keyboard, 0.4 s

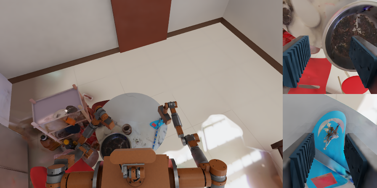R 172 1430 639, 0 100 0, 43 0 -90, 31. L -302 1210 497, -1 100 0, 81 0 -58, 43. Camera 1470, -2 83 55, 100 2 0

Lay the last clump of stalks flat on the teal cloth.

R> a7 r18 s6 e3 z18 L> x1
